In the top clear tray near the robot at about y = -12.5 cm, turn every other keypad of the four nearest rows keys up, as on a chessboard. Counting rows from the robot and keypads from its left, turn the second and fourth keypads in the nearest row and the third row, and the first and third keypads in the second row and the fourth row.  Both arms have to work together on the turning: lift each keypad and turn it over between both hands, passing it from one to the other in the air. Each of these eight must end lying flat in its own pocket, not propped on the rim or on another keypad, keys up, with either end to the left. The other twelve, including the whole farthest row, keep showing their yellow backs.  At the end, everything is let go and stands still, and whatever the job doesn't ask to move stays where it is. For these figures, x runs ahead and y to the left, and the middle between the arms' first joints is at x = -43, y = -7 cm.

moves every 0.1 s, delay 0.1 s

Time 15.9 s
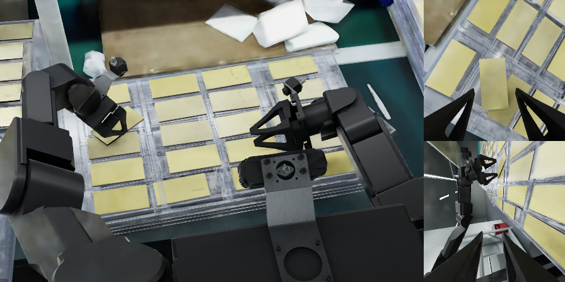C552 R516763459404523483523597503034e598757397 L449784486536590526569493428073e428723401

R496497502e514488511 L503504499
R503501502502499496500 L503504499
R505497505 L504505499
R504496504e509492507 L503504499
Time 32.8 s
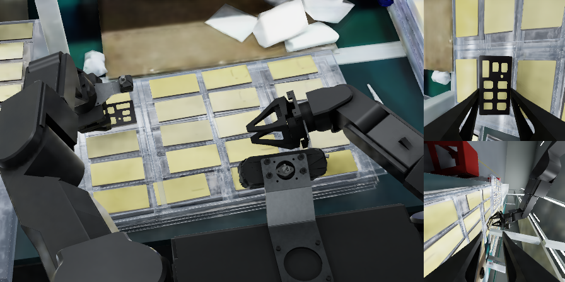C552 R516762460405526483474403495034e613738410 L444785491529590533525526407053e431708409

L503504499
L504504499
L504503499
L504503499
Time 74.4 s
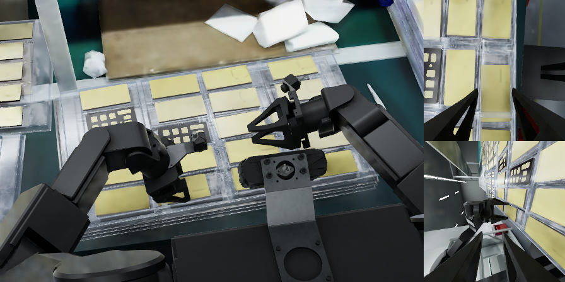C552 R516762460405525484525597504035e610746405 L486787448545588512525500403060e420739381

L496501499499501503500
L495501499499501504500
L494503498499500504500
L494504498499500504500
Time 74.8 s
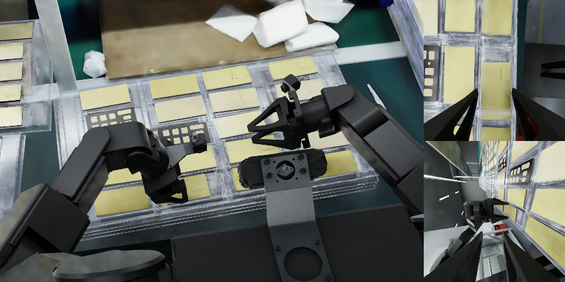C552 R516762460405525484525597504035e610746405 L484788448542590511525500403060e420739381

L493504497499501505500
L493504495498503506500
L500500500500500500500
L500500500500500500500
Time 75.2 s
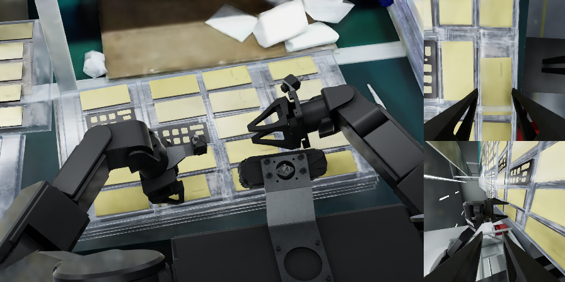C552 R516762460405525484525597504035e610746405 L483788448538592510523501403060e420738382

hold
hold
hold
hold
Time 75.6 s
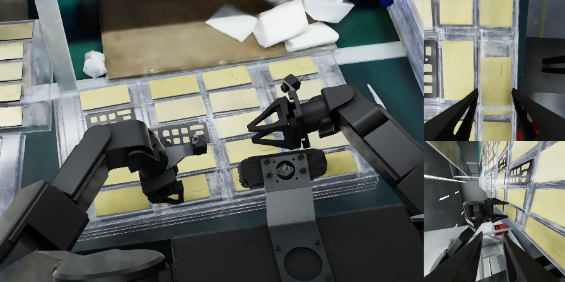C552 R516762460405525484525597504035e610746405 L483788447538592510523501403060e420738382

L503499500500500498500
L506498501501500496500
L507497502501500495500
L505498500500501497500
L504500497500502499500
L500502498500501502500
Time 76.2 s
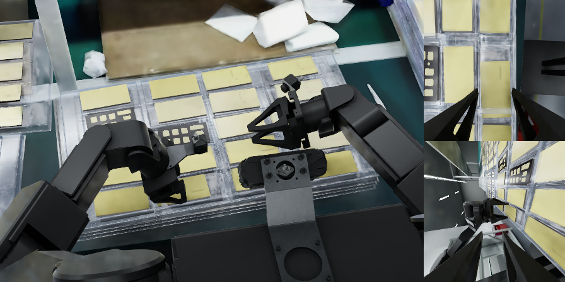C552 R516762460405525484525597504035e610746405 L484788447541591510522501403060e420738382

L497502498499501503500
L495502498499501503500
L494503498499501504500
L493504496499501505500
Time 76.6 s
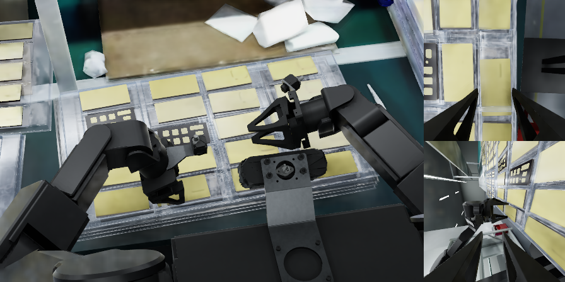C552 R516762460405525484525597504035e610746405 L483788447537592510522501402060e420738382

L494503497499500504500
L493503497499501504500
L492504496498502505500
L500500500500500500500
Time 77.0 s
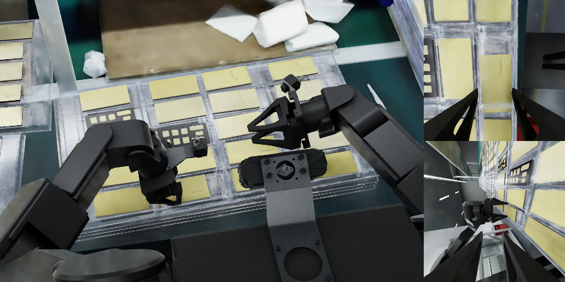C552 R516762460405525484525597504035e610746405 L481789447532594508520502402060e420737383

L500500500500500500500
L499501499
hold
hold
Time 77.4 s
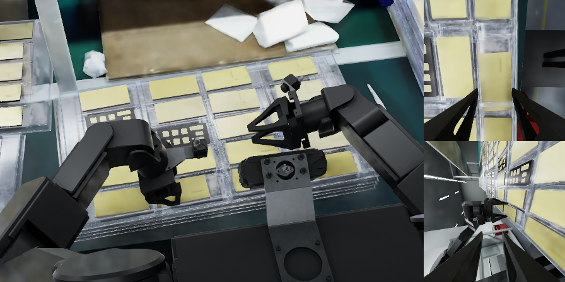C552 R516762460405525484525597504035e610746405 L481789447532594508520502402060e420737383

hold
L503499500500500498500
L506498501501500496500
L508497501501500495500
L508497501501500495500
L509498500501500494500
